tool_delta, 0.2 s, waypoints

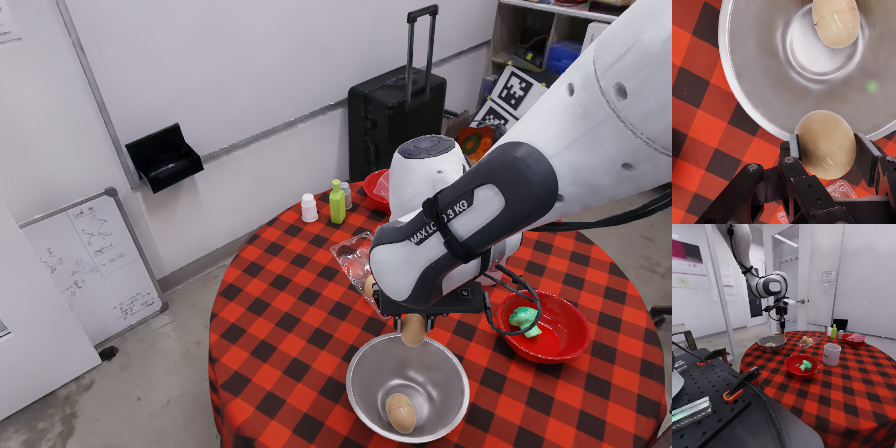R 105 619 485, 2 100 0, -100 2 6, 44. Camera 750, -3 63 77, 100 4 0

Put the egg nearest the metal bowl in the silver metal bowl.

R547477504498501513460
